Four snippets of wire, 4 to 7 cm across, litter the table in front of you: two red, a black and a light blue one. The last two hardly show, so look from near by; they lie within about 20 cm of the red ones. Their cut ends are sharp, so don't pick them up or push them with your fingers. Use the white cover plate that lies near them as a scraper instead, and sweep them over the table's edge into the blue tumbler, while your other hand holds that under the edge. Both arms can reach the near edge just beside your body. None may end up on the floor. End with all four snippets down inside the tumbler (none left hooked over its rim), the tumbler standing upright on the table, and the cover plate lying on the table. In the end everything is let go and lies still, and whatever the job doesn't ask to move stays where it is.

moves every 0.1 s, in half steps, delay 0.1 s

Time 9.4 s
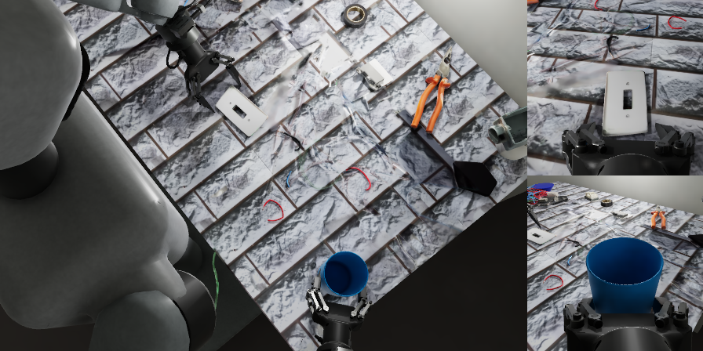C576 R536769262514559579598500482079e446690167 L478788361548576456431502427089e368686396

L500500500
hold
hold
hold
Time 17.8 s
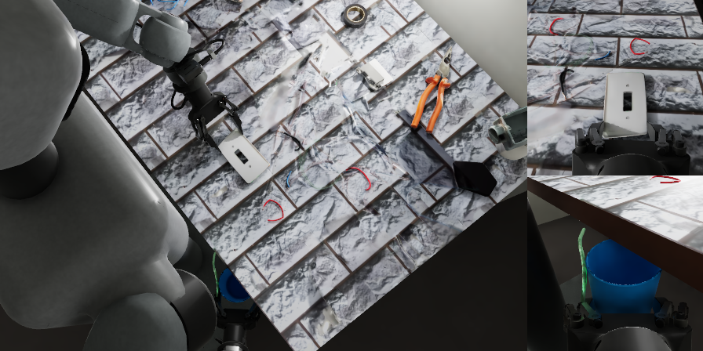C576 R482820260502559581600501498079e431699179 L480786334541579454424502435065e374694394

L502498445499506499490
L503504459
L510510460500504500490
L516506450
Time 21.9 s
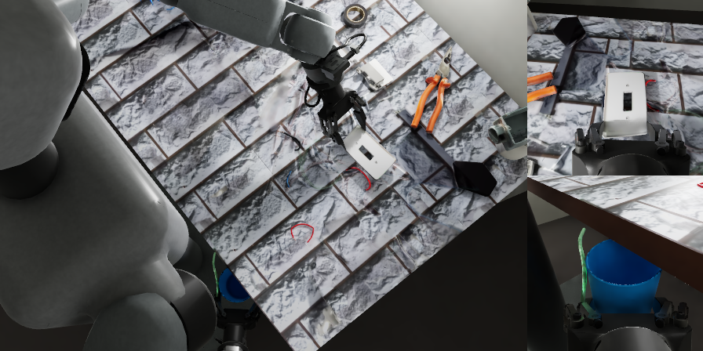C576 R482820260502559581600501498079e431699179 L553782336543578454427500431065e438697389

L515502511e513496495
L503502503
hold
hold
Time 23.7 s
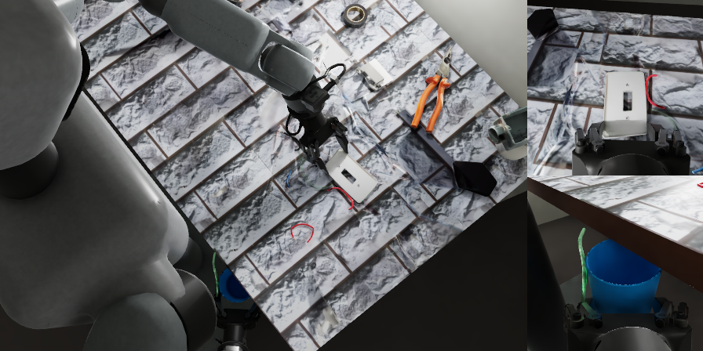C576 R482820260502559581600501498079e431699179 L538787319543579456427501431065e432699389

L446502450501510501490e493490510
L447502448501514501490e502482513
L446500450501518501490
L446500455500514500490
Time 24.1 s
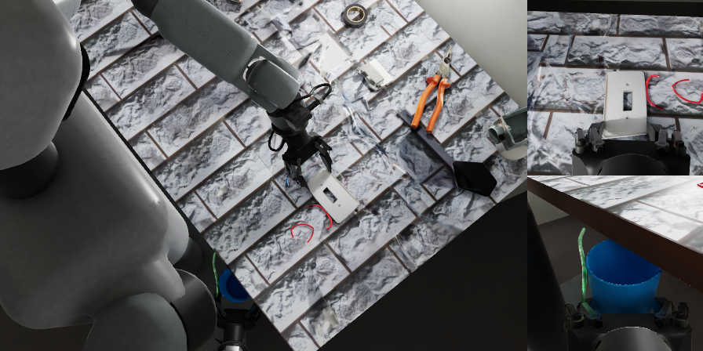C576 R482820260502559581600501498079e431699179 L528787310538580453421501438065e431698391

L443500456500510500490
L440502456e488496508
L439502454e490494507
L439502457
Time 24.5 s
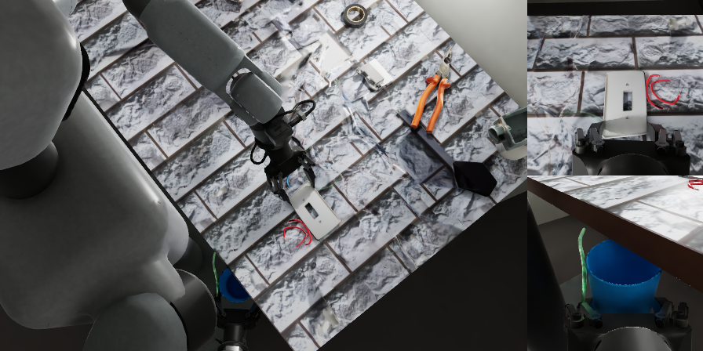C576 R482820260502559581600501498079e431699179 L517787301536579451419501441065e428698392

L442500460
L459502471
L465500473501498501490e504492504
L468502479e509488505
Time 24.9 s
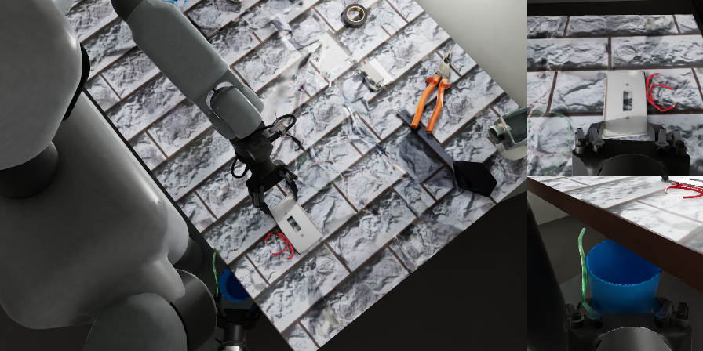C576 R482820260502559581600501498079e431699179 L510787296537580452420501440065e426699393

L461500475
L472502483500500503490
L477502487500496503490
L480502487e514486505
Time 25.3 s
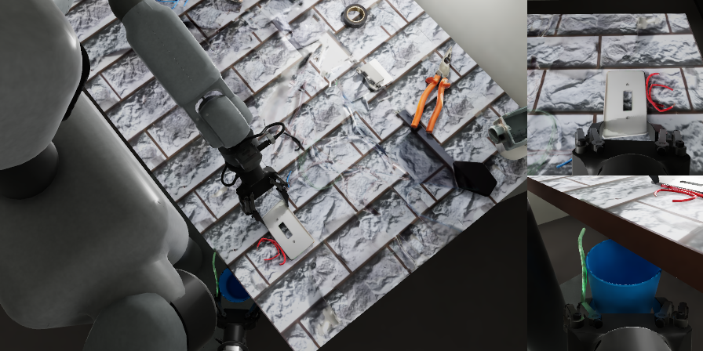C576 R482820260502559581600501498079e431699179 L504787292537580453420501440065e427697393

L480502487e522476509
L484502494
L486502492500498500490
L486500492
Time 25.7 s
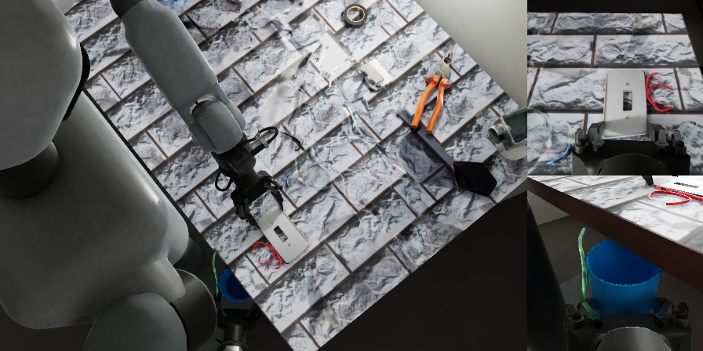C576 R482820260502559581600501498079e431699179 L502787290537580453421501438065e430695394

L484500491e523480505
L487500493e533470506
L493502499
L496502499
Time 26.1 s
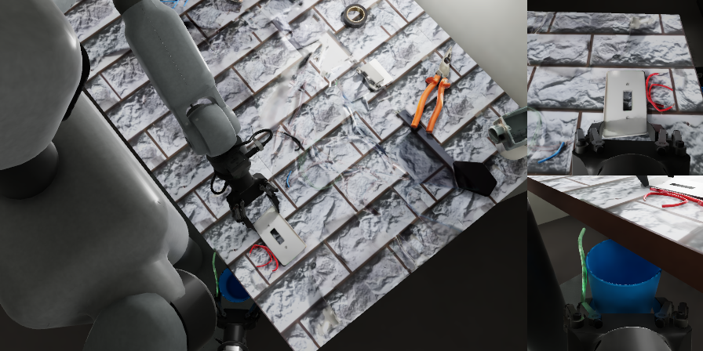C576 R482820260502559581600501498079e431699180 L500787289537580453422501438065e432693394

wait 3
R496500502e497498500
R487500505500498500490e494496500
R485498508e494496500
R489498506e494496500
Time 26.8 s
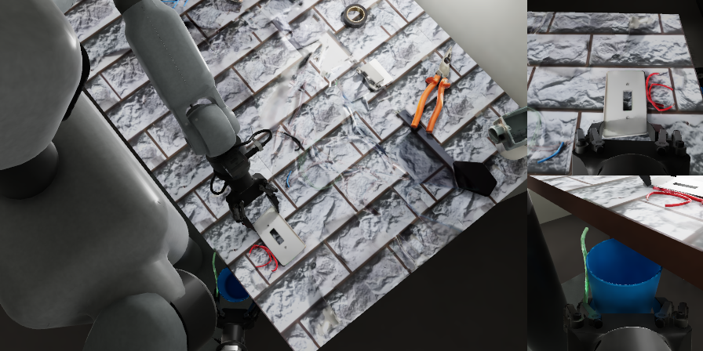C576 R481820260501559581600501498079e431699180 L500787289538580453422501438065e432692394

R497498503
hold
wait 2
L488500492501498501490
L480500484
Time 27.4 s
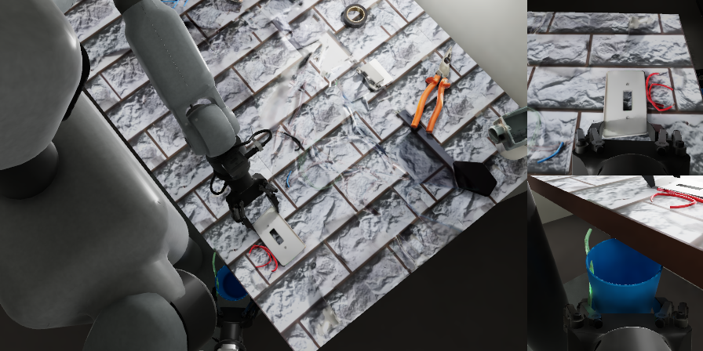C576 R480820261501559581600501499079e430698180 L500787289538580454422501437065e432693394

L472500477
L474500478e527484498
L472500477501502501490e540476498
L474500481503506500490
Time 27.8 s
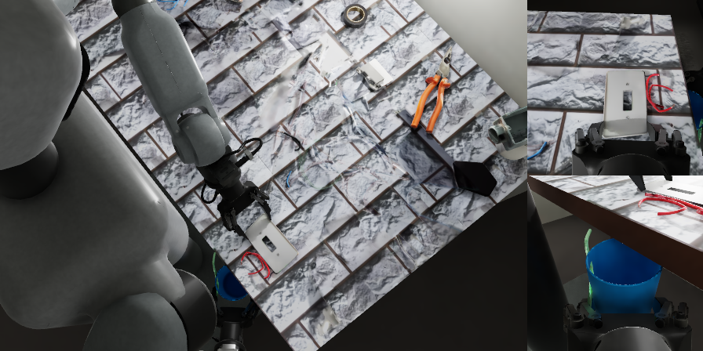C576 R480820261501559581600501498079e430698180 L494787284537581454422501437065e434693393

L474500481500506500490
L477500481500506500490
L474500478501508501490e539478493
L474500478501510501490e549472491
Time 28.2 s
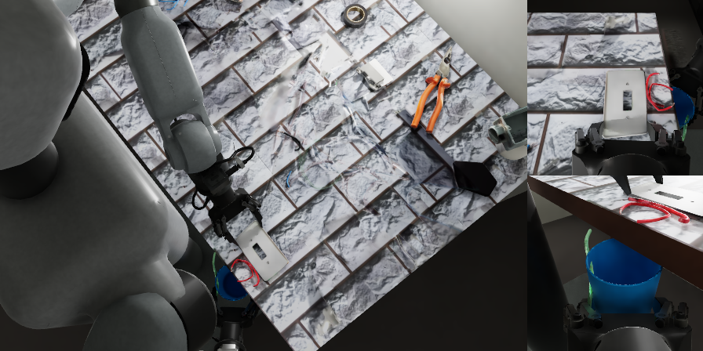C576 R480820261501559581600501498079e430698180 L489787280535581453419500441065e438691392

L475500483503512500490
L478500482500512500490
L477500481500512500490
L477500484501510501490e534482490
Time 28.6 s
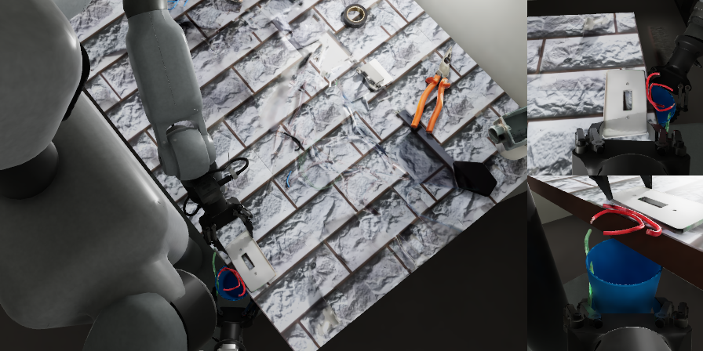C576 R480820261501559581600501498079e430698180 L484787276531581450415501448065e445687391

L493482496501506501490e532466497
L510466512
L525452517
L525448515
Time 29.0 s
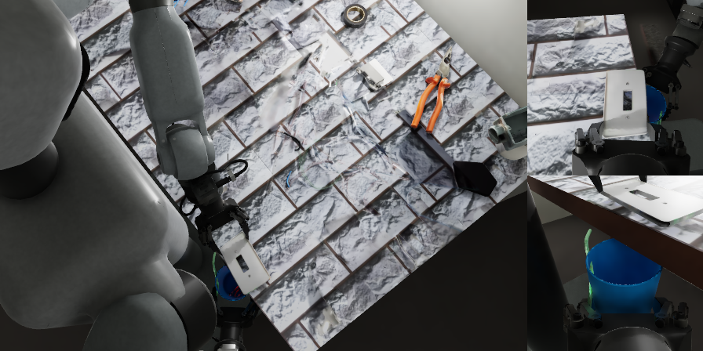C576 R480820261501559581600501498079e430698180 L483783276528582450413500450065e448682391

L520466508e513466507
L511484502e513478501
L506496500
L506496500
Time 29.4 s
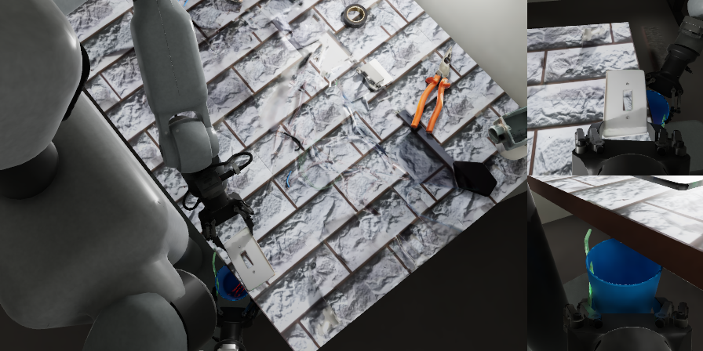C576 R480820261501559581600501498079e430698180 L485779277529582450413500450065e450678392

L507494501
L507496501
L506496500
L503498500
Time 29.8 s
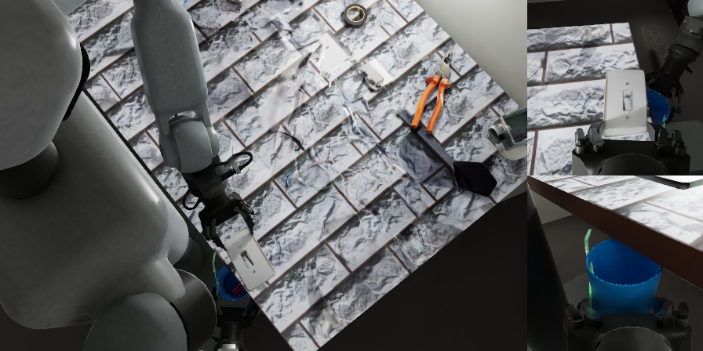C576 R480820261501559581600501498079e430698180 L485779277529582450413500450065e450678392

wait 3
R503500497e501500499
R511500491500502500490e503498497
R514500488e503498497
R508502488e501500499
R504502496
hold
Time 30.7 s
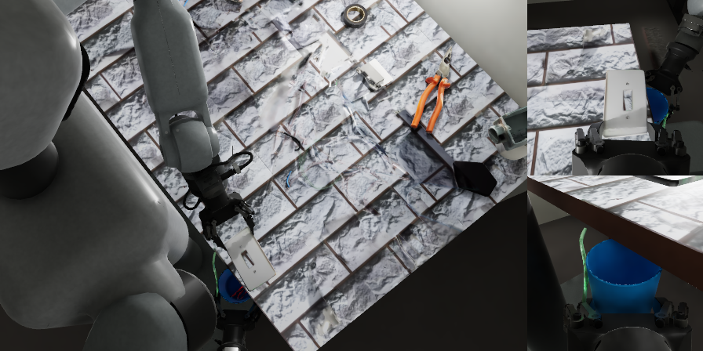C576 R482820259502559581600501498079e431698179 L485779277529582450413500450065e449678393

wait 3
L511502518500494500490e490496507
L537510566501476501490e463490528
L565520636502454504490e426482551
L583524702502436504490e392472564
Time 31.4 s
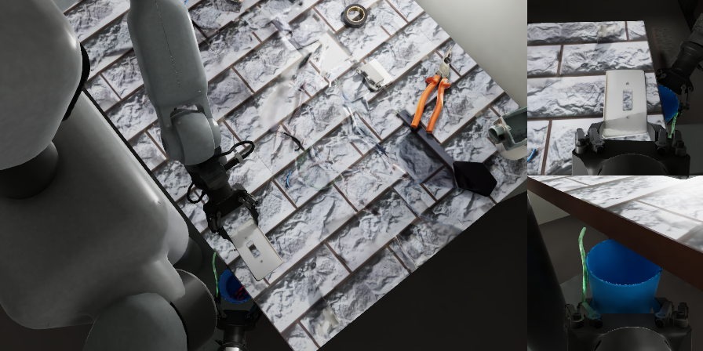C576 R482820259502559581600501498079e431698179 L492780289536582455423499437065e441676398

L581522749501426501490e371466563
L562514766501422499490e365464552
L536506759504426498490e373466538
L513498716506442497490e395472523
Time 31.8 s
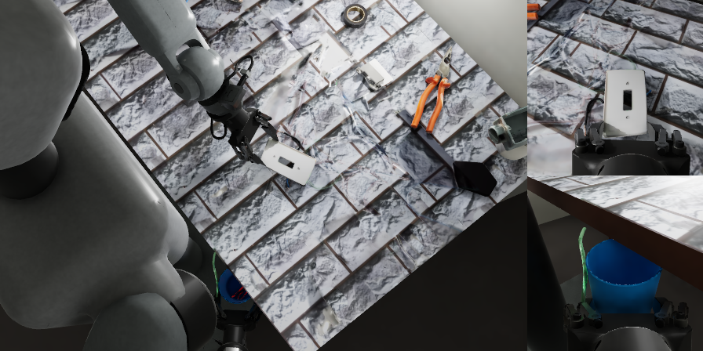C576 R482820259502559581600501498079e431699179 L505783340553582480465499406065e418670408

L503494636503464497490e433482511
L499498557501486499490e472492504
L500500511
hold
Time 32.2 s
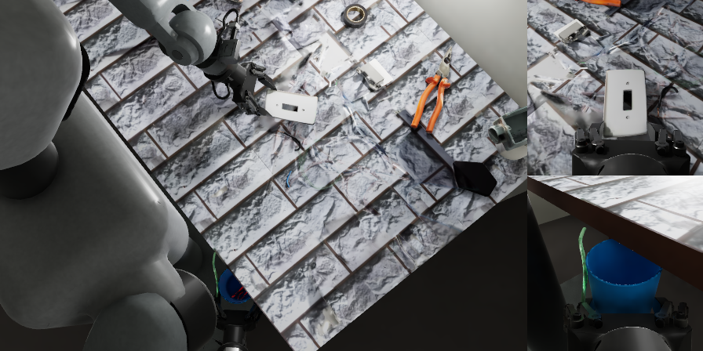C576 R482820259502559581600501498079e431699179 L505782357557581489480501402065e407667410

hold
hold
L497512497
L495522493499498501490
L491530489
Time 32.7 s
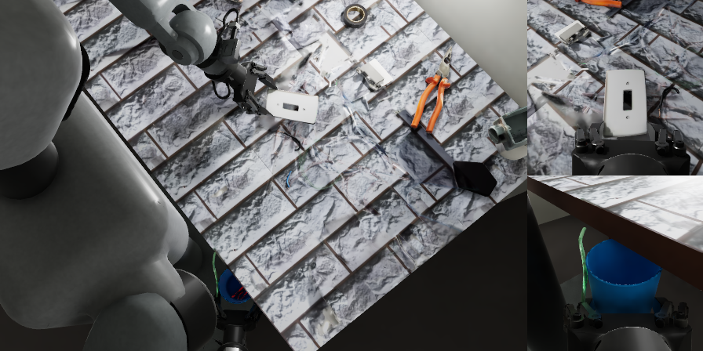C576 R482820259502559581600501498079e431699179 L505783357557581490481501402065e408668410

L491530489499500504490
L489520476
L489510462
L483506438
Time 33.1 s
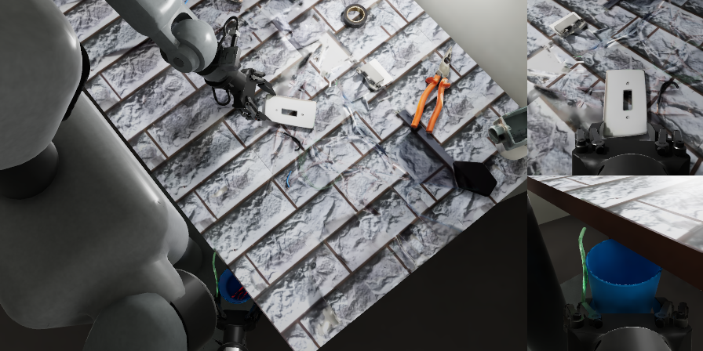C576 R482820259502559581600501498079e431699179 L504786354556582490481501402065e410671409

L483504427
L483502419499498501490
L483500419
L484500414497498503490
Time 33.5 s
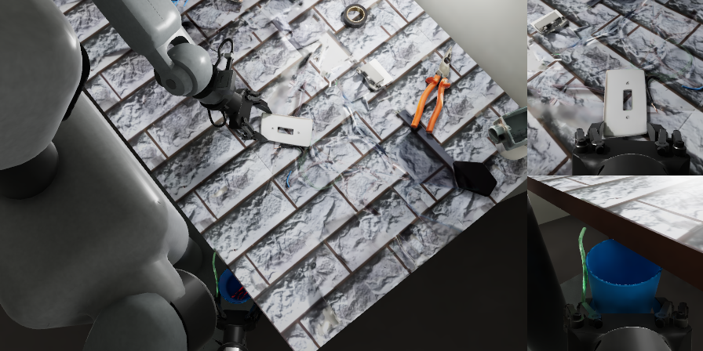C576 R482820259502559581600501498079e431699179 L502787341556582492483502402065e415676406

L484502417497496503490
L484500417499496501490
L481502417497496500490
L484500417497496500490
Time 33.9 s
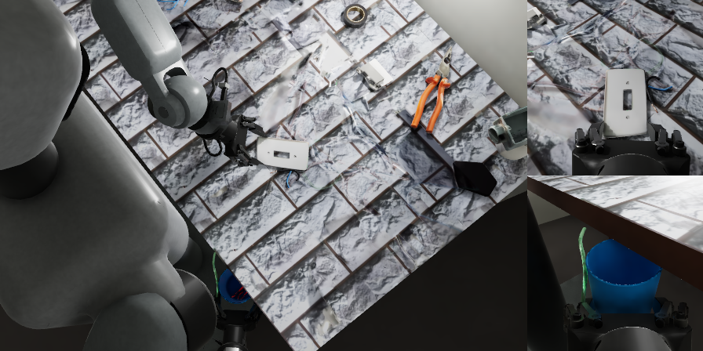C576 R482820259502559581600501498079e431699179 L499787326556582494487502401065e421684402

L485502418497496503490
L490500417497506503490
L491500418499516501490
L491502427500526500490
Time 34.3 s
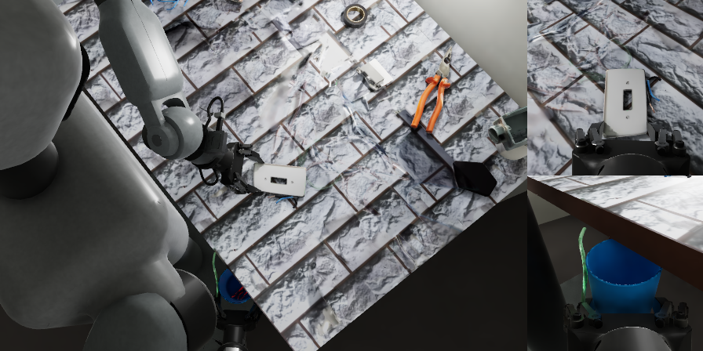C576 R482820259502559581600501498079e431699179 L498786311556583492484501401065e428691397

L489504430499532501490
L489504438500534503490
L492502444501538501490
L488502448503536500490
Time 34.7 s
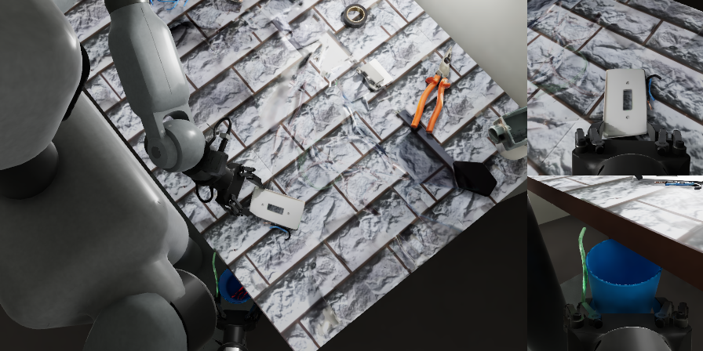C576 R482820259502559581600501498079e431699179 L496787297551583477460500408065e435691394

L487504458503530500490
L489504471501520501490
L491502481501516501490
L489502479501518501490
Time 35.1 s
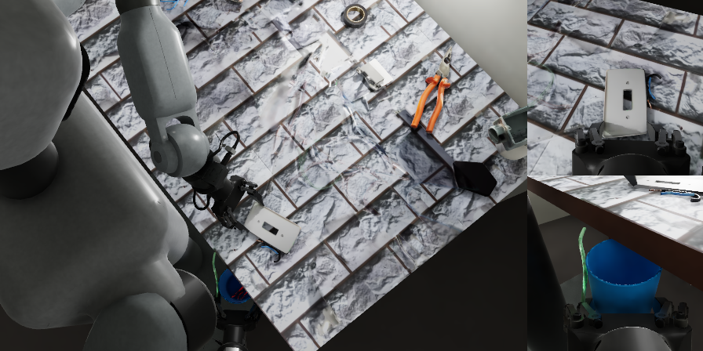C576 R482820259502559581600501498079e431699179 L494787291547583470446500416065e441688392

L489502479501516501490e529484492
L492504485501512501490
L492502488500510500490
L493502490500510500490
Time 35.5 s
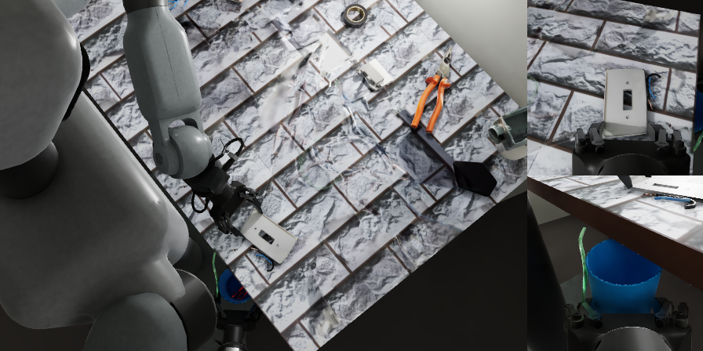C576 R482820259502559581600501498079e431699179 L492787287544583466438500421065e445686391

L491502489501508501490
L494502489503508500490
L492502488501508501490
L493504493500506500490
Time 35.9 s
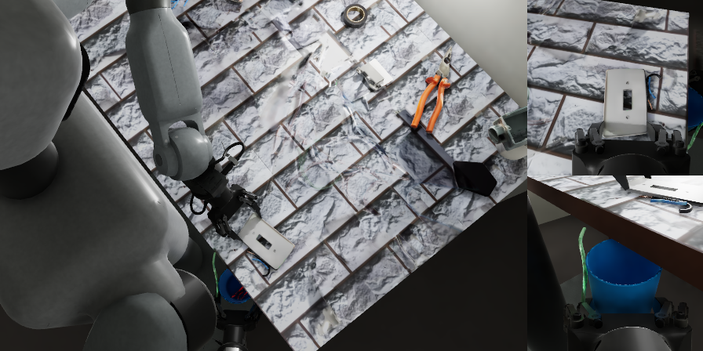C576 R482820259502559581600501498079e431699179 L491787284542584464434501425065e447685391

L496502499
L497502500
hold
hold
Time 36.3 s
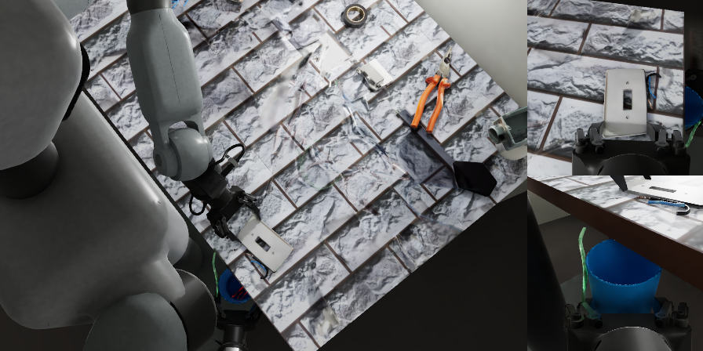C576 R482820259502559581600501498079e431699179 L491787284542583464433501425065e447685390

L491502489501508501490
L484502479503516503490
L481502474501522501490
L481502474501524501490
L479504475501524501490
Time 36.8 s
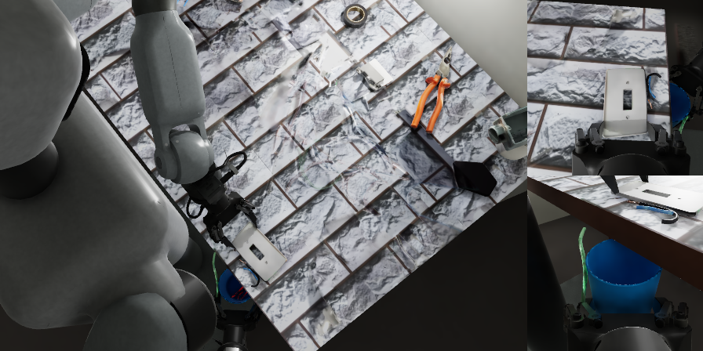C576 R482820259502559581600501498079e431699179 L487787279535584459424500435065e452683388

L478502474503526500490
L478502480503524500490
L479502481501520501490
L497500503501510501490
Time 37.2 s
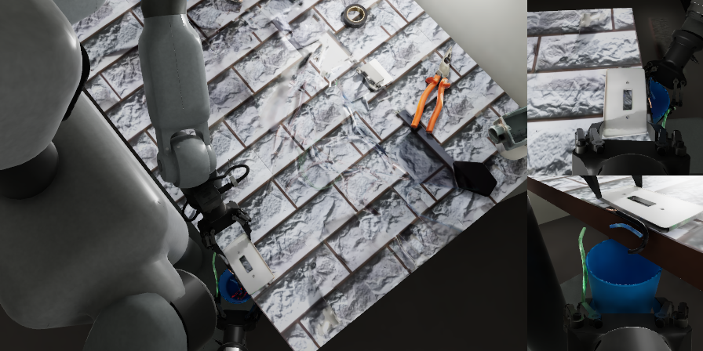C576 R482820259502559581600501498079e431699179 L483787274528584454414500449065e456680386

L516496521
L528496531
L528498529
L524500522
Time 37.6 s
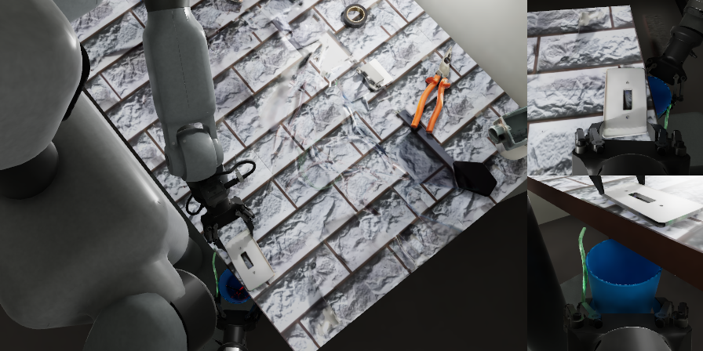C576 R482820259502559581600501498079e431699179 L486786279527585454413500450065e457677387

L519500518e489498509
L515500514e489502509
L512502511
L509502508
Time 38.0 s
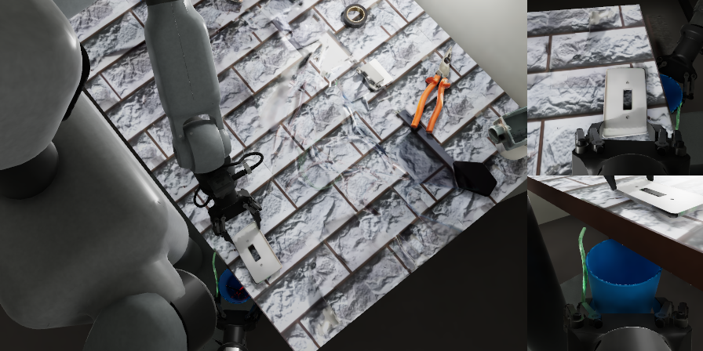C576 R482820259502559581600501498079e431699179 L489786281527585454414500450065e456675389

L510502509
L512500511
L510500509
L507500507
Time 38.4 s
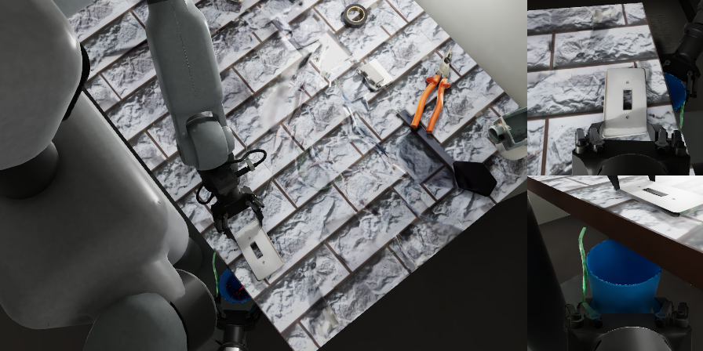C576 R482820259502559581600501498079e431699179 L490787283527585454414500450065e455674389

L504502501
hold
hold
hold
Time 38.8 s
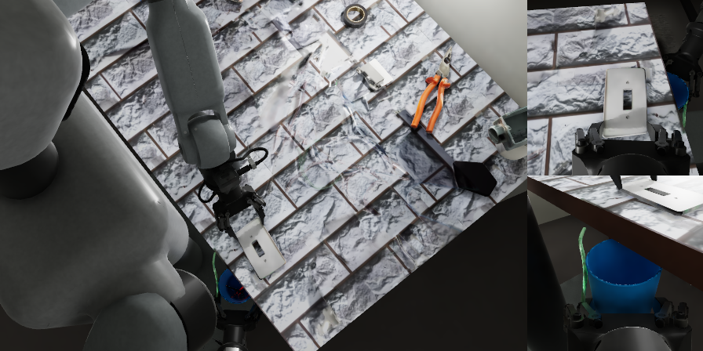C576 R482820259502559581600501498079e431699179 L491787284527585454414500450065e455674390

hold
L500500500500500500526
L500500500500500500526
L500500500500500500523
L500500500500500500507
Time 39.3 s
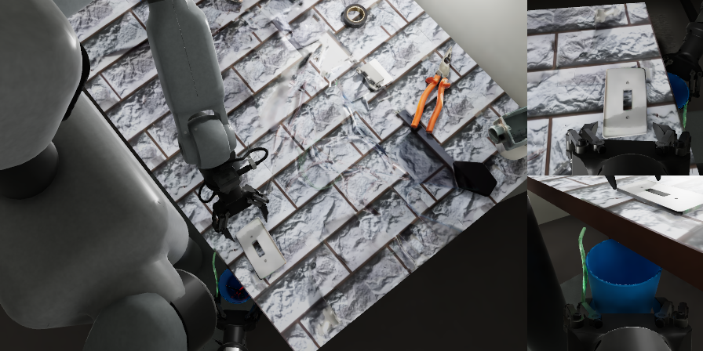C576 R482820259502559581600501498079e431699179 L491787284527585454414500450088e455674390

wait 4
L500496500
L500492500
L497464503
L498438509
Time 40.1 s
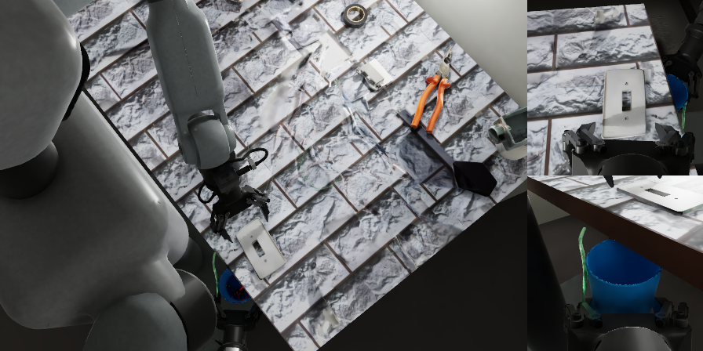C576 R482820259502559581600501498079e431699179 L490785284527585454414500450089e455672391

L496410510
L493398513
L496432507e498442514
L499474501e506468503
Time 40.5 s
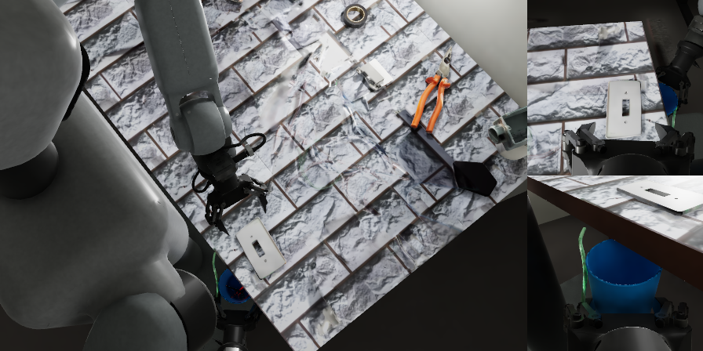C576 R482820259502559581600501498079e431699179 L490768286527585454414500449089e453664395

L496498502
hold
hold
hold
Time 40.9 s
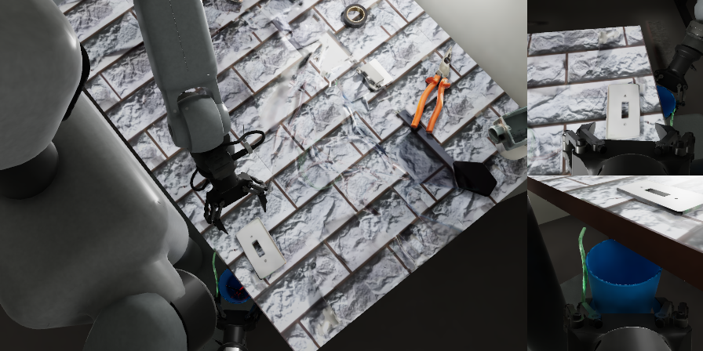C576 R482820259502559581600501498079e432698178 L489768286527585454414500450089e453661395

R502502453499504501490e504488490
R514502366499512501490e517472470
R520506331497512500490e524466462
R511510388494506500490e517480475
R504504466
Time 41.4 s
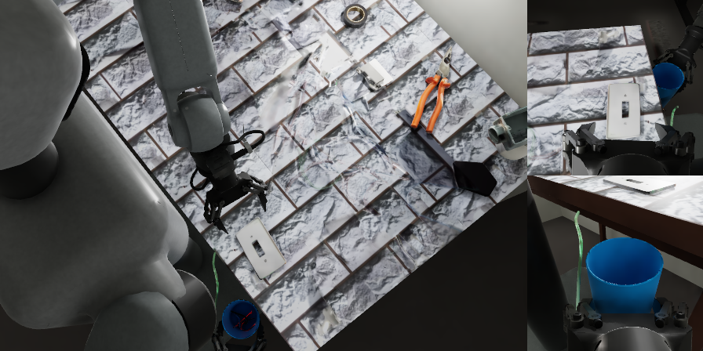C576 R485820239507559581600501491079e433695175 L489768286527585454414500450089e453661395

hold
hold
hold
R500478500
R500456500
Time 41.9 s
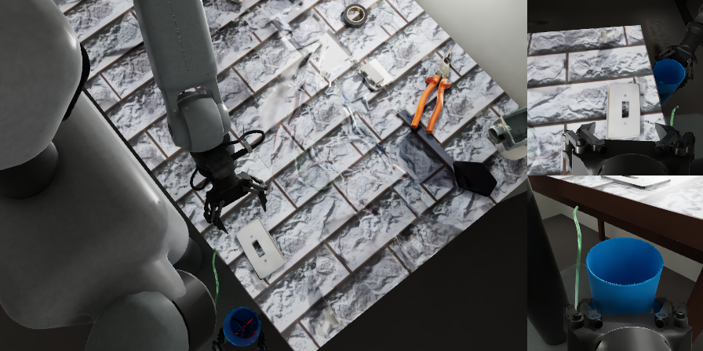C576 R485819237507559580600501491079e433692173 L489768286527585454414500450089e453661395

R500426497
R498408496
R497396497
R494392497
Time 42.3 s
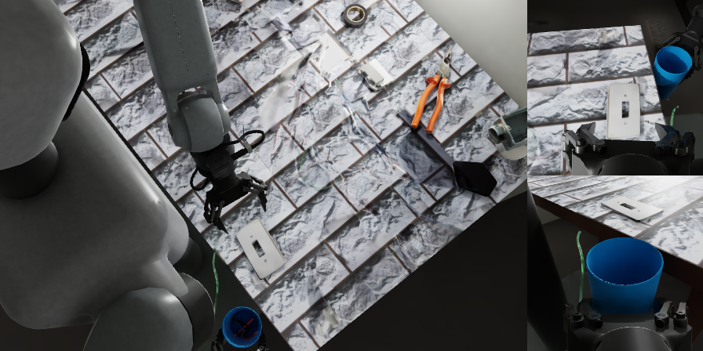C576 R486802237508559581600501490079e430680169 L489768286527585454414500450089e453661395

R494392497
R496392496
R496392496
R496392496
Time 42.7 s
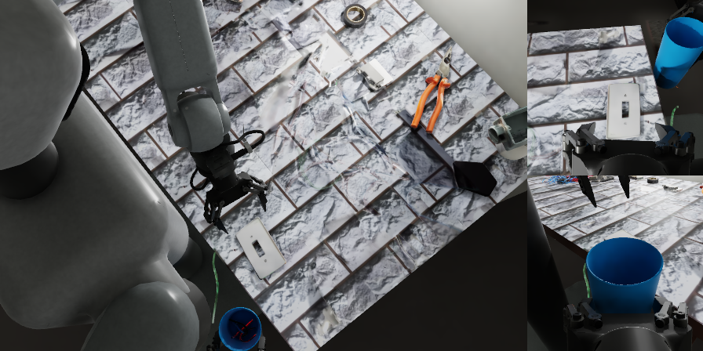C576 R486781237507559581600500491079e426661166 L489768286527585454414500450089e453661395

R494396497
R494398497
R496418496
R496436496
